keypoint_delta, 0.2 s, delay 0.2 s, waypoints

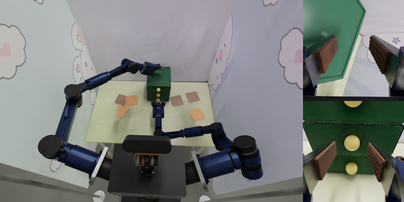R 38 1154 731, 2 24 97, 100 1 -3, 45. L 54 1000 873, 68 64 35, 57 -77 29, 46. Camera 1282, -1 85 52, 100 1 0

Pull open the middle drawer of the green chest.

R500501501496500500505500500 L501501501497503499502496501
